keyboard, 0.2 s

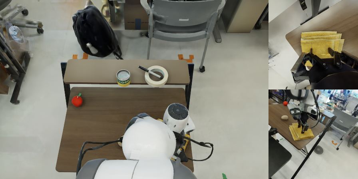R 147 1008 303, 1 100 -3, -89 2 45, 71. Camera 1034, -1 86 51, 100 1 0

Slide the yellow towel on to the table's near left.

> a9 w11 x1
